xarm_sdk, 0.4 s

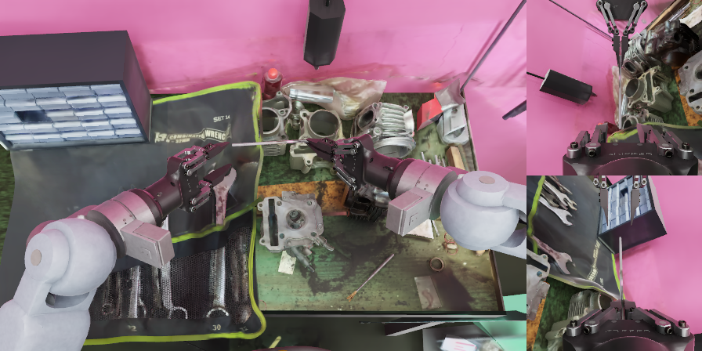R 468 -62 212, 63 64 -44, 57 0 82, 4. L 448 85 225, 63 -64 -44, -58 0 -82, 41. Camera 114 51 918, 39 -3 -92, -9 -100 0
right.set_servo_cartesian([467.7, -62.1, 212.2, 118.1, -21.6, 124.3])
right.set_gripper_position(33)
left.set_servo_cartesian([448.5, 85.3, 224.6, -118.4, -21.8, -124.1])
left.set_gripper_position(337)

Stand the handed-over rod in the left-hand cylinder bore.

right.set_servo_cartesian([469.4, -62.6, 211.3, 118.1, -21.5, 124.2])
right.set_gripper_position(0)
left.set_servo_cartesian([452.2, 79.2, 222.4, -118.3, -21.8, -124.1])
left.set_gripper_position(327)
